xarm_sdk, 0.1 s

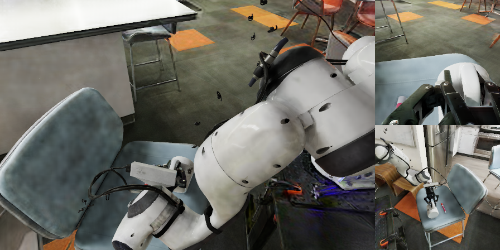R 522 20 105, -17 -94 -28, -99 17 3, 34. Camera 439 504 759, 6 -73 -68, -99 -12 3
arm.set_servo_cartesian([522.4, 20.0, 104.8, 173.7, -73.4, -93.5])
arm.set_gripper_position(325)

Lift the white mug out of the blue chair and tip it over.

arm.set_servo_cartesian([512.5, 19.2, 118.8, 180.6, -58.5, -100.9])
arm.set_gripper_position(320)
